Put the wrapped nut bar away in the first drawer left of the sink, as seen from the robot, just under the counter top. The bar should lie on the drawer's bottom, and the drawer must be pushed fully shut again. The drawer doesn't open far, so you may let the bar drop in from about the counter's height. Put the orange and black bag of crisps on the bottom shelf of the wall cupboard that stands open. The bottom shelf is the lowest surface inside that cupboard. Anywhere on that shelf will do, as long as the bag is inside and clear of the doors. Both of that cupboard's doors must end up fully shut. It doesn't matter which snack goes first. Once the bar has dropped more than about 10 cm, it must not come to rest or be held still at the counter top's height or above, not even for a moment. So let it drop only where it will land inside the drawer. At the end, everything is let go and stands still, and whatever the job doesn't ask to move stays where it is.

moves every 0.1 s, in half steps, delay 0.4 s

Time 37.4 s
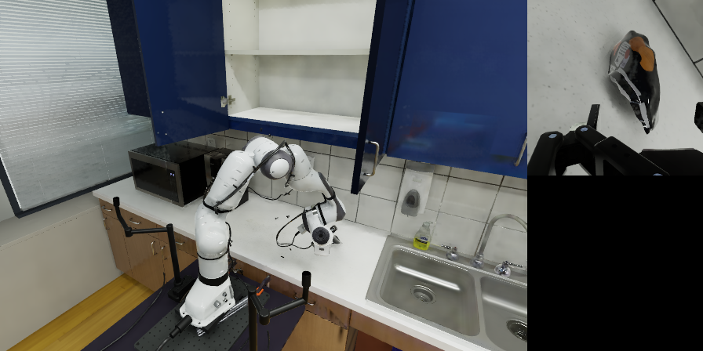C523 R577712554526557578577439518088e500578484

R500496497
R500496497
R500496497
R500496497
R500496497
R500496497
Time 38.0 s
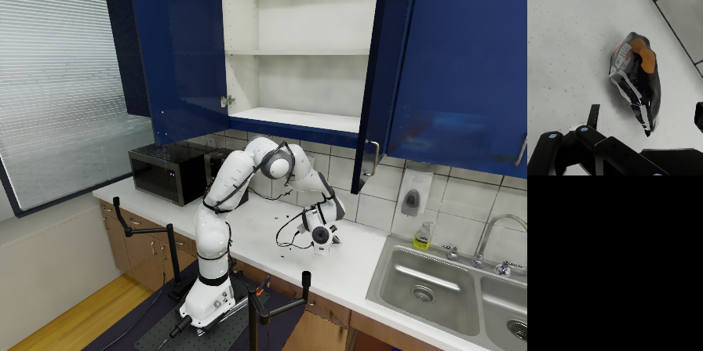C523 R576712554526557578577439519088e500579484

R500496497
R500496497
R498496499
R497498498
hold
R497500498
R497500498
R506518519
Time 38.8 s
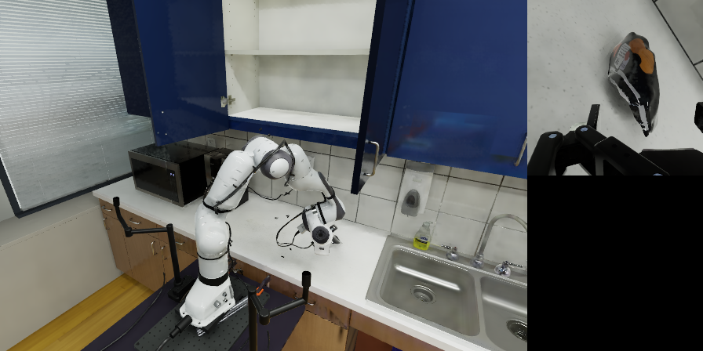C523 R577712554526557578576438519088e500578484

R516534540
R525552562
R533568577500496500500
R540580585
R543586584
R541578573
R538568561
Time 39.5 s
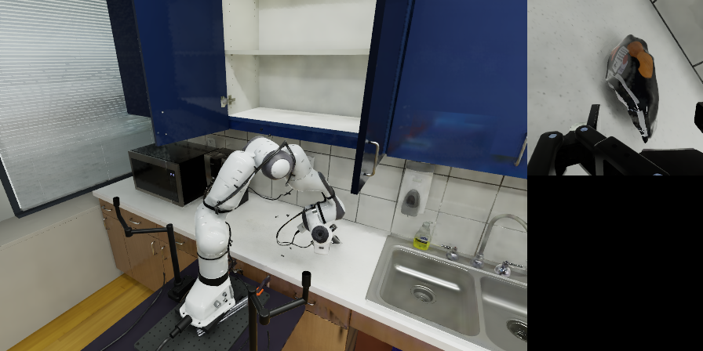C523 R577713558527556578576438519088e501580486

R529550542
R525536527
R519526518
R515522513
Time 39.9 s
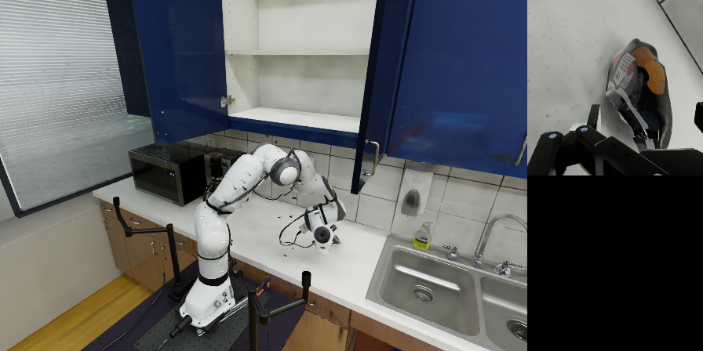C523 R581720568525556579576438520088e507588491

R511520512
R509520511
R507520510
R506516509
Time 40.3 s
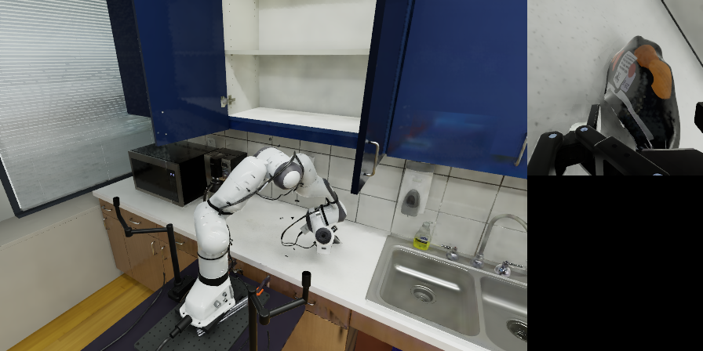C523 R583723571525556579576438520088e510592493

R504510505
R503504502
R500498500
R498494499
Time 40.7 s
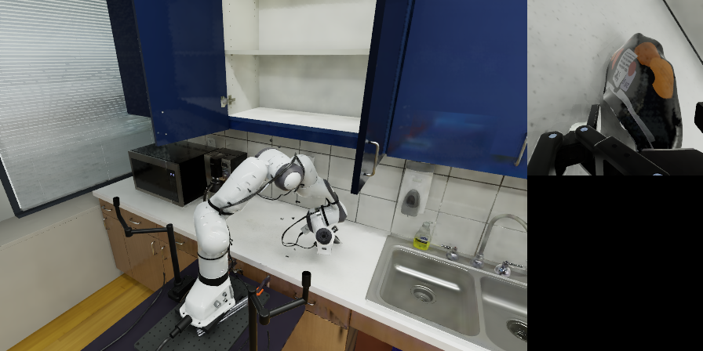C523 R583725572525557579576438520088e511593493

R498494499
R497494498
R497494498
R497494498
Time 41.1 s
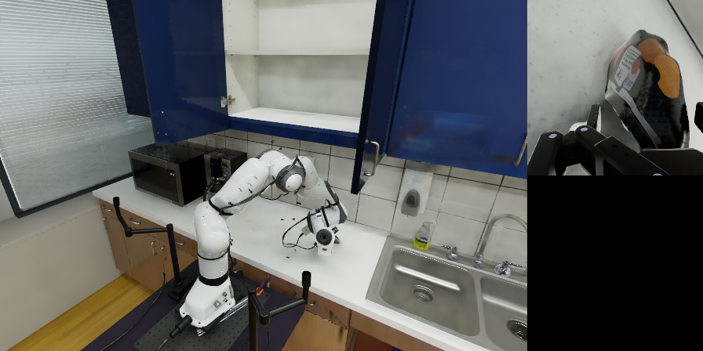C523 R584727572525557578576438520088e512595494

R497494498
R497494498
R497494498
R497494498
R497496498
R497496498
R495498497
R495500497
R495500497
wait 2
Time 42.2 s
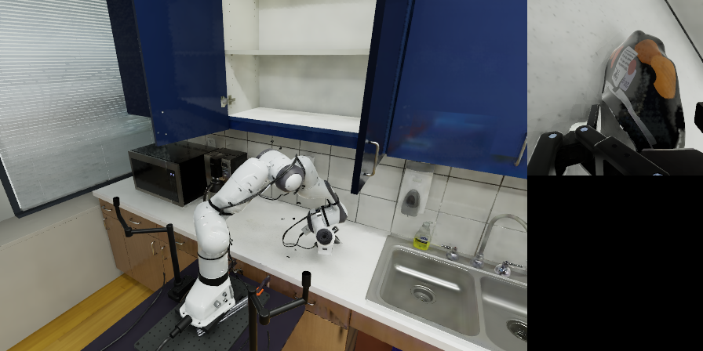C523 R584726572526556578576438520088e512594494

hold
hold
hold
R502500501502500501460
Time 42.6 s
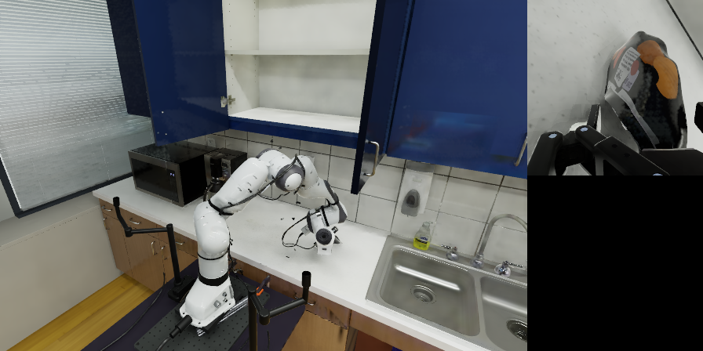C523 R584726572525557578576438520088e511594494

R502500501502500501460
R502500501502500501460
R502500501502500501460
R502500501502500501460
R500504500502500501460
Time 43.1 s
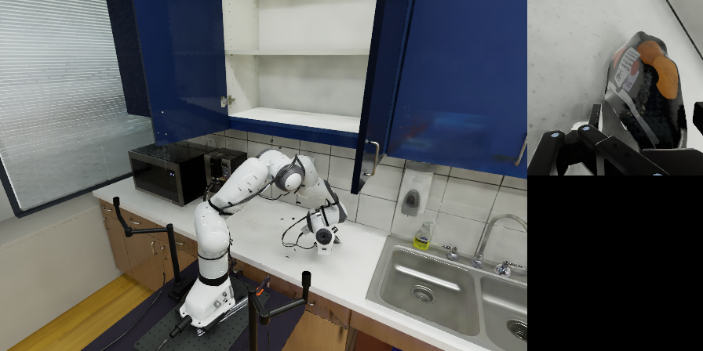C523 R584726572525557578576438520085e511594494

R498506499500500503460
R498506499500500503460
R498506499500500503460
R497506500
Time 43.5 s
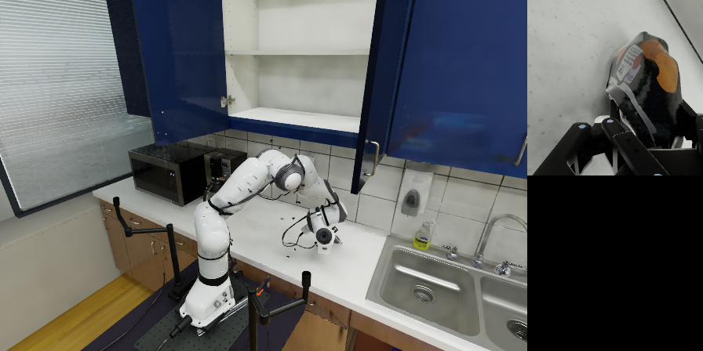C523 R584725572526557578576438520055e511594493

R497506500
R497506500
R497506500
R491458489
R483410476
R466366461
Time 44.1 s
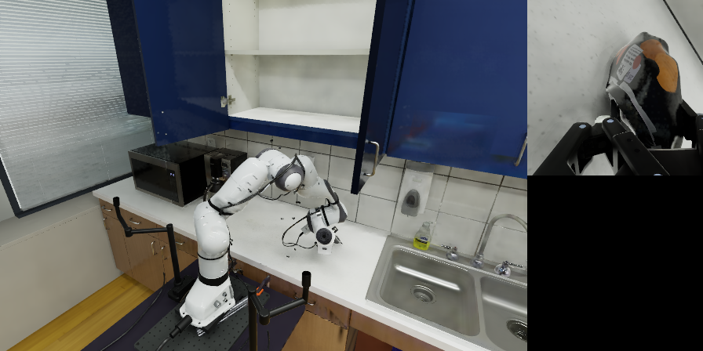C523 R584725572526556579576438520054e511593493

R453332452500498497490
R434316444
R417316437499496494490
R405322433499496494490
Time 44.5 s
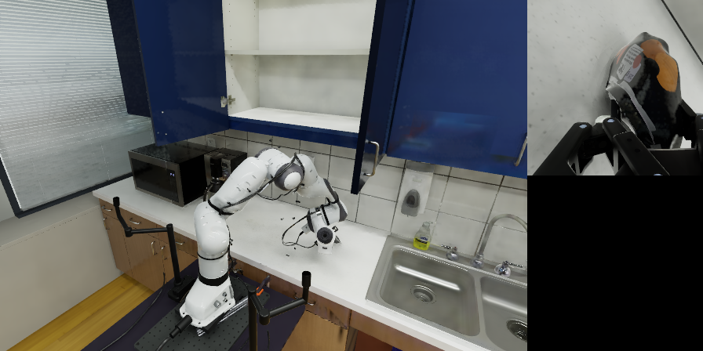C523 R584724571524557579577440520054e511592493

R398328433501494496490
R396330432501494496490
R398332433501494496490
R398332433
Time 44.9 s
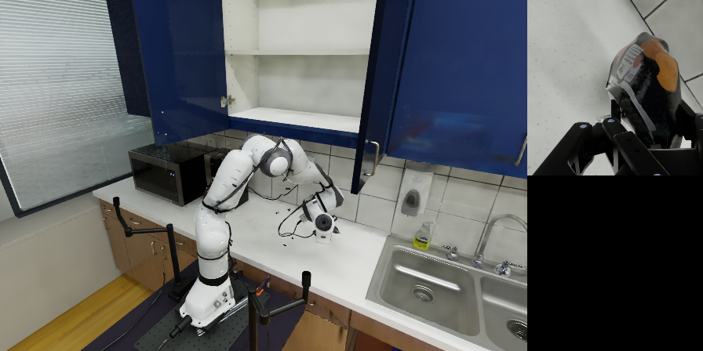C523 R579704565524557579577440520053e498577486

R400330434
R401328435503498495490
R404326435503496495490
R412324438503498495490e282516431
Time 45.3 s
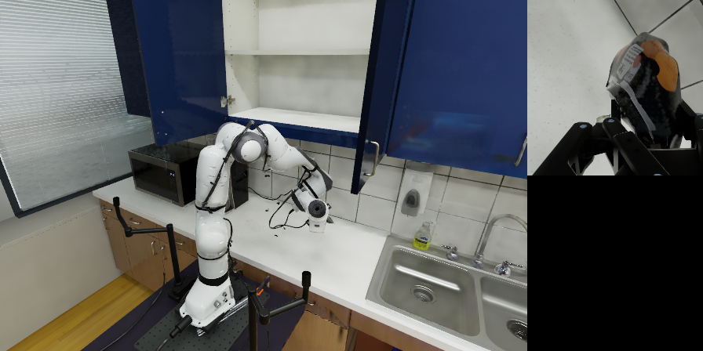C523 R565681555521558579577440523053e473563478

R418322442503498495490e294534435
R425316454505498493490
R431312466505498493490
R441310476505498493490
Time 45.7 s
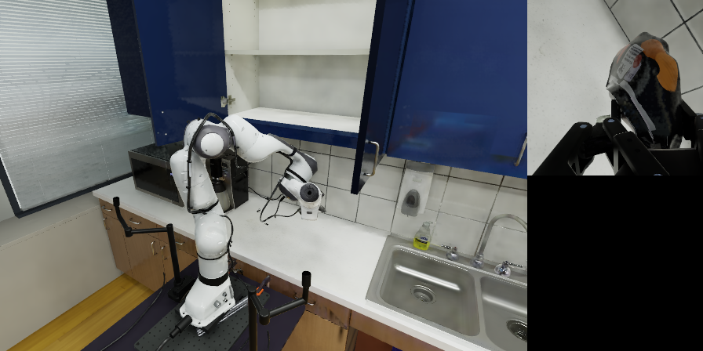C523 R553660547519559579577441525053e446559471

R451310480505498493490
R466306486506500495490
R479302492506500495490
R490302497506498495490
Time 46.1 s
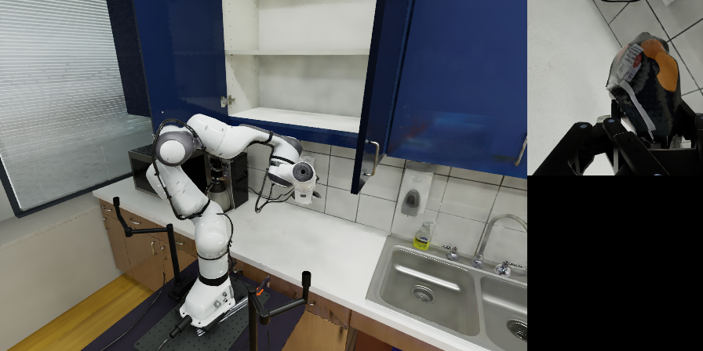C523 R544637539518559579576441526053e423563465

R494302501503498495490
R498302503503496495490
R499302504e524486490
R502302504502496497490e537482489
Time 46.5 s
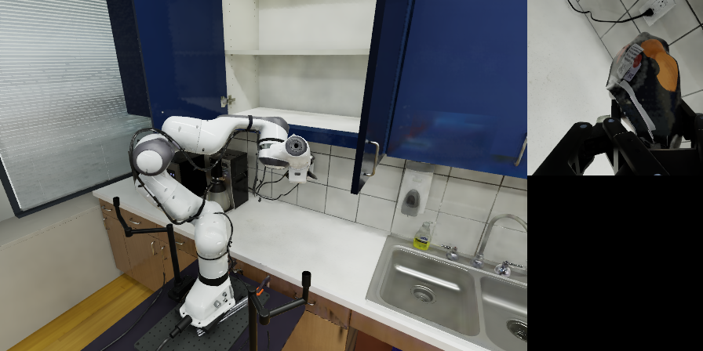C523 R539612537519558579576440525053e410569463

R504302505
R510302517504494498490
R515304528504494498490
R538332561504492498490
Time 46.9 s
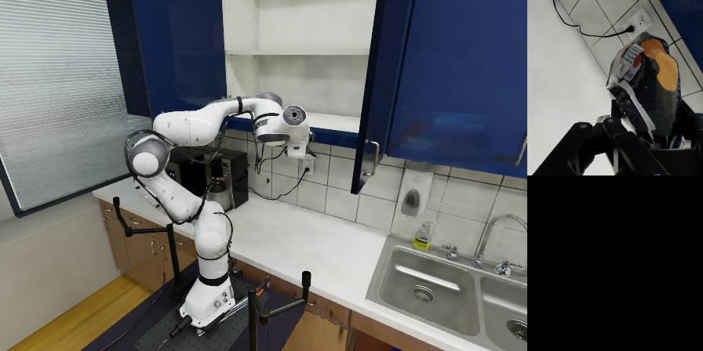C523 R537588537521558579576440525053e408569463

R557358592503492500490
R579408627503492500490
R593448649501492498490
R602472658502494497490
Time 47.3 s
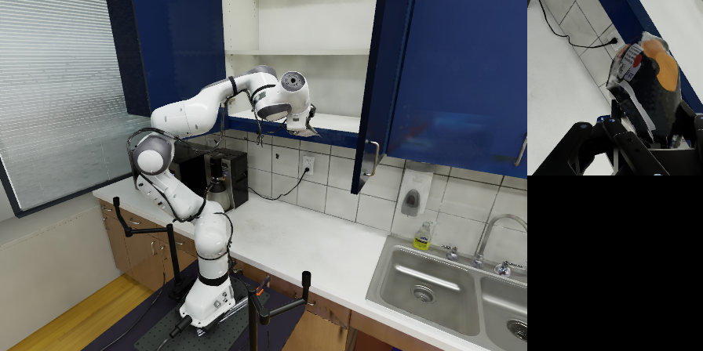C523 R537566537522558579576439524053e412567463

R602480660503494495490
R599478658505494496490
R597474657506494495490
R590480647506496495490
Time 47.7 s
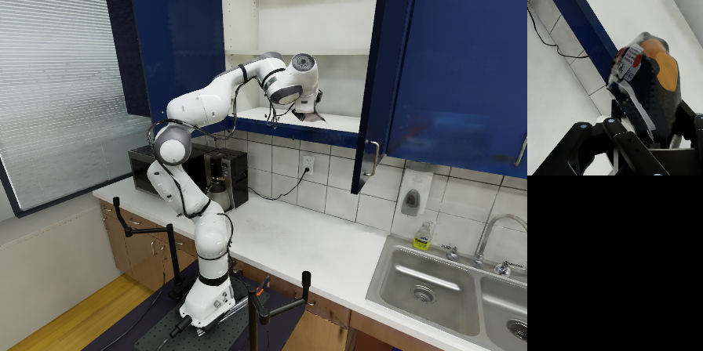C523 R546554553520558579576440525053e427561467

R584488638508496496490
R559500600508496496490
R537508565509496494490
R519506535509496494490
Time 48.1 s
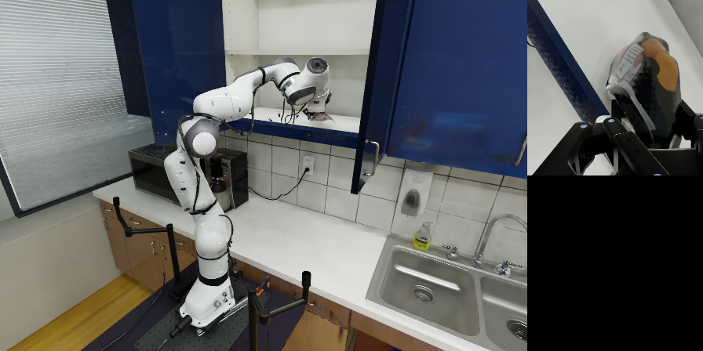C523 R559558573520560578576441526053e445559473

R503506520506496495490
R497504515505494493490
R497504515505494493490
R495504514505494493490
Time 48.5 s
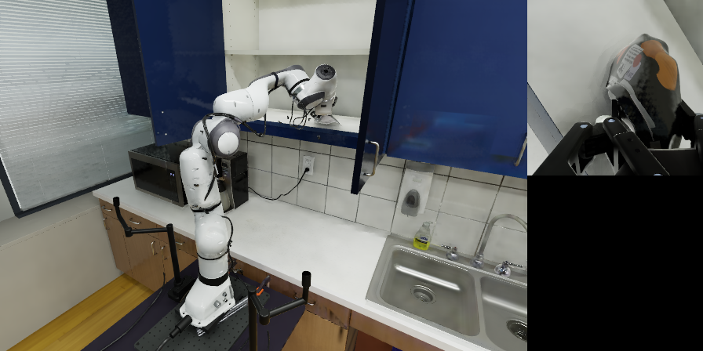C523 R568563586519559578577441525053e457559477

R495502514505494496490
R494502513505494496490
R494502513505494496490
R494502513505496496490
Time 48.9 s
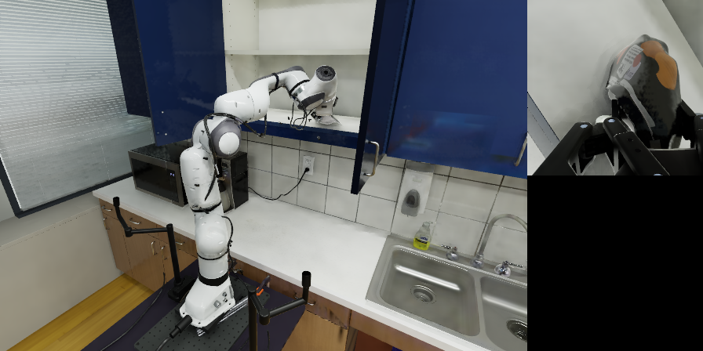C523 R569563587520559578576441525053e458559477

R493502510
R493500507
R493500503
R493500503
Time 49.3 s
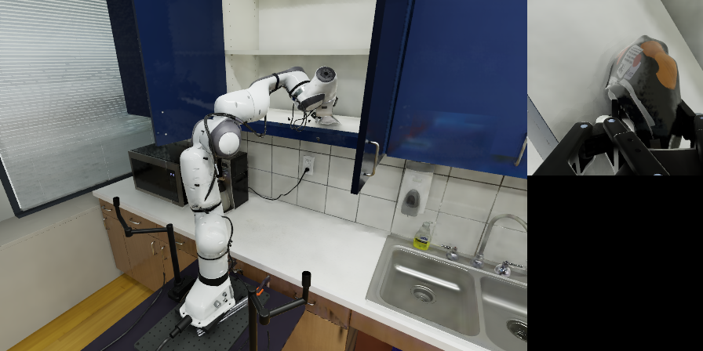C523 R569564587520558579576440525052e458559477

R493500503
R494500501500498500536
R494500501500498500536
R494500501500498500536
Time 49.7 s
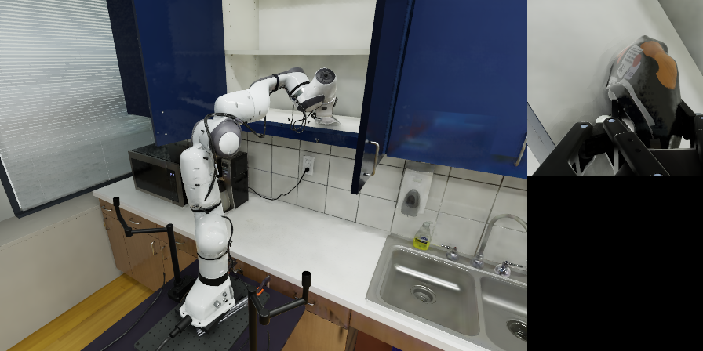C523 R569564588520556580575439524052e457559477

R494492501501498498528
R497484498501498498518
R500480497502500497509
R501480496
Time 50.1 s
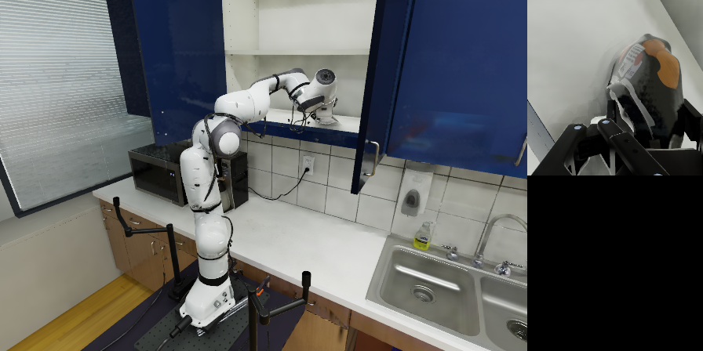C523 R569565588520557580575439525065e457559477

R500482497
R498486499
R500492500
hold
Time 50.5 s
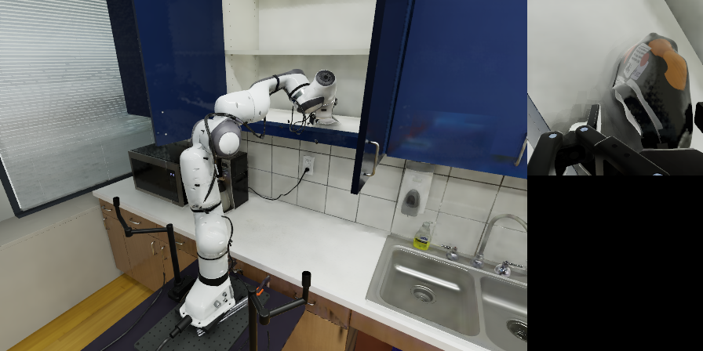C523 R569566589519557580575439525088e457559477

hold
hold
R494482474
R488462445
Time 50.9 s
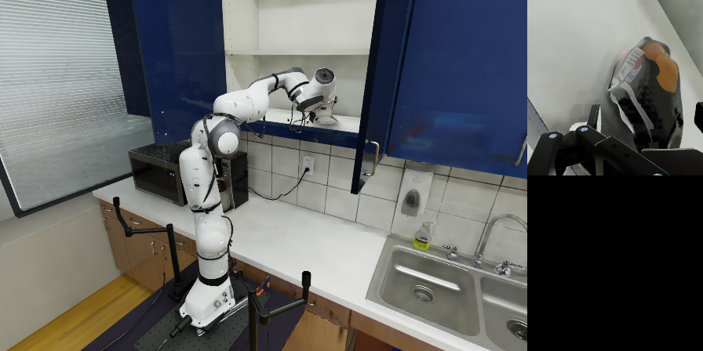C523 R568564588520556580574438525088e457559477

R474444416498500499500
R463432396498502496500
R442432381496508488485
R426438372495514479485
R410450363495522472473
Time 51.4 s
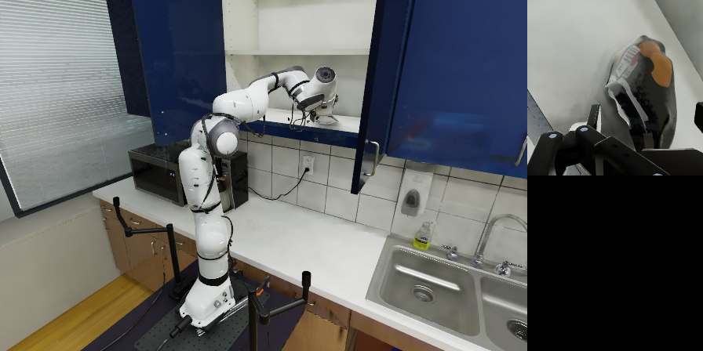C523 R568561585520556581575438524088e455559476

R397464358493526468483
R399478348493530465474
R408490339492532463482
R430506328491532464482
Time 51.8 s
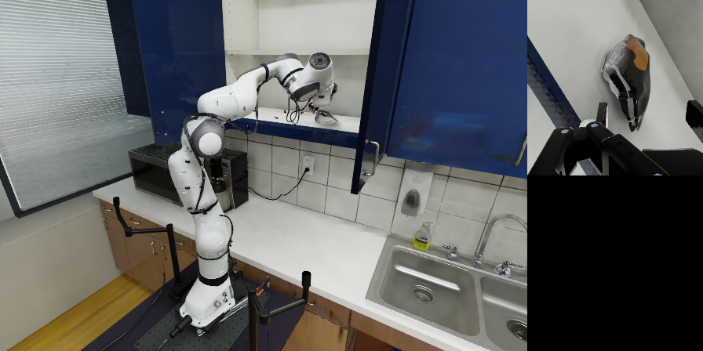C523 R564549571525554580572434522075e447558472

R450520321490532466492e350572470
R470530317490530469488e376570471
R482536318491528471495
R486536322491526471491
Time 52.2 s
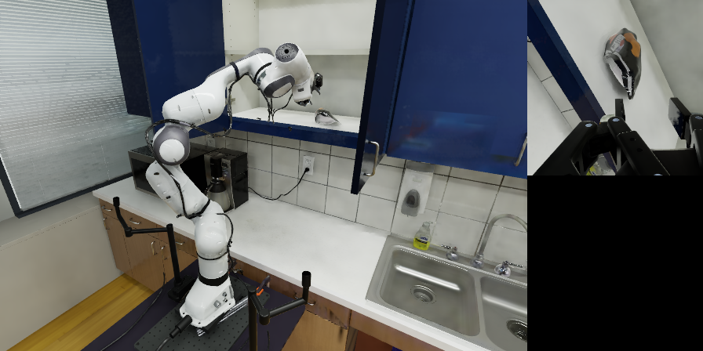C523 R549538549544548576561422514046e421564466

R488536323490524473495
R488532323490524473491
R487530324491524474495
R486528326491526474491
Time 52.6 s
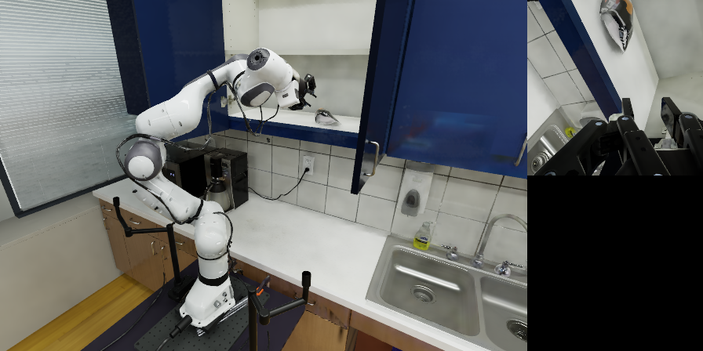C523 R543537522559541569550414508033e404572461

R486526326490526473494
R486526329490526473490
R485524330488526475494
R485524330490524476490
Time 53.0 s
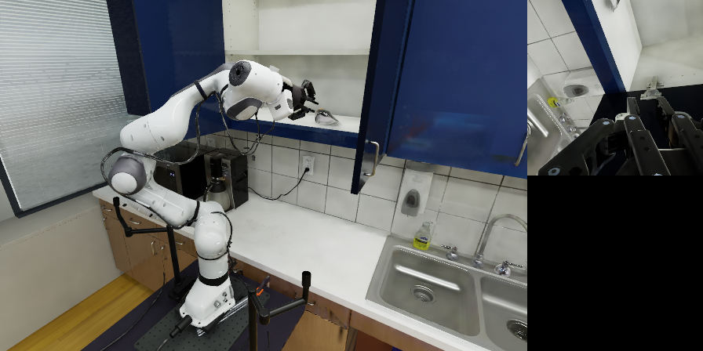C523 R541538496570533563539408505023e394580458

R485522330490524476494e469542485
R501520332490520476491e485528465
R516518335492514477500
R552514353491500481494
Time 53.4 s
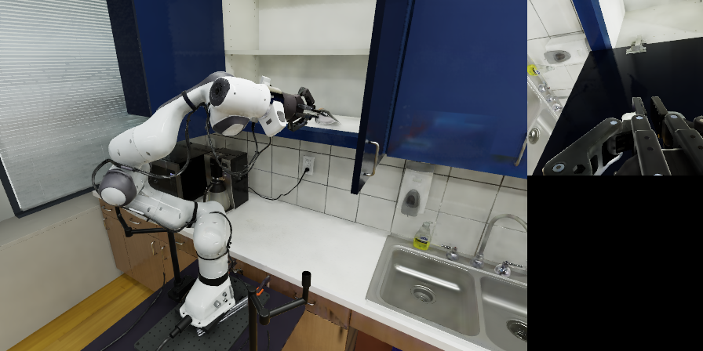C523 R539539470580523555526404502012e388587456

R584510371492488484500
R624500394493476490500
R657494410491468496500
R674490424488462499500
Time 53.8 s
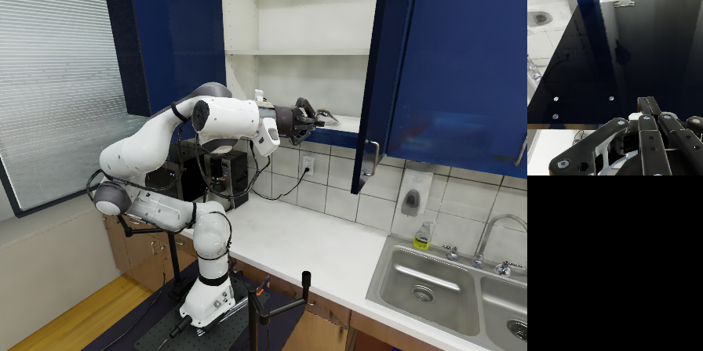C523 R539541444587513548515401501003e387590450

R679486430487460501500
R629482452486474502500
R578478472486486502500
R529478486486498502500
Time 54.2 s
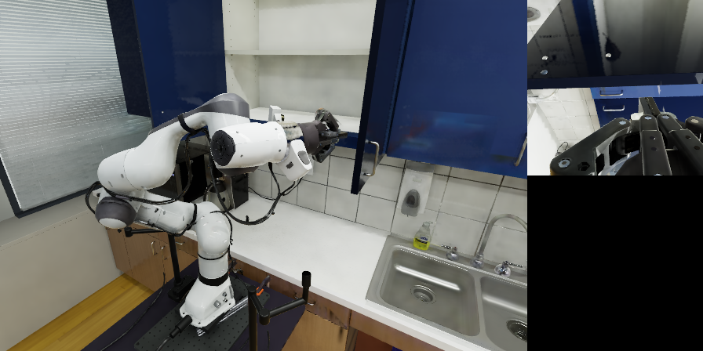C523 R553544427581506559507400500001e399587432

R500482490486502502500
R494490491489502502500
R496498492490502503500
R501502496490504503500
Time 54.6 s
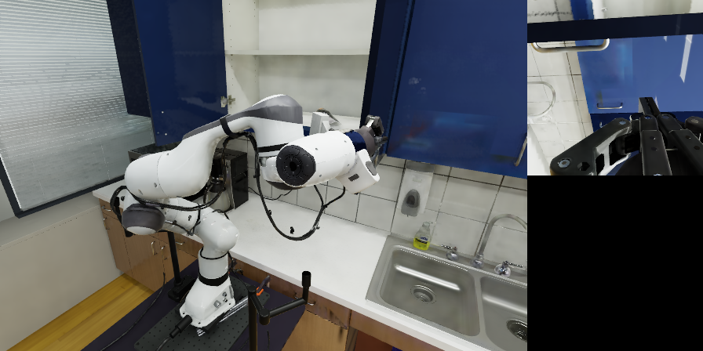C523 R572544421571506570507400502001e421581418

R504504498493504503500
R503504502
R502502504
R499500504
